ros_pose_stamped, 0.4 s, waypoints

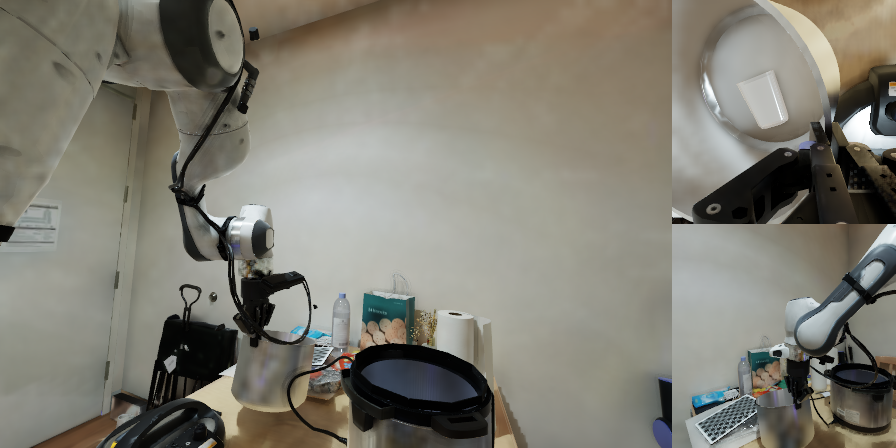R 566 150 226, 8 -1 -100, -99 6 -8, 8. Camera -28 -304 484, 92 38 7, 38 -93 4
pose: {position: {x: 0.5662, y: 0.1498, z: 0.2261}, orientation: {x: -0.685, y: 0.728, z: -0.031, w: 0.028}}
gripper: {position: 0.0077}

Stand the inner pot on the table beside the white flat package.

pose: {position: {x: 0.5769, y: 0.1523, z: 0.2170}, orientation: {x: -0.689, y: 0.723, z: -0.035, w: 0.036}}
gripper: {position: 0.0000}
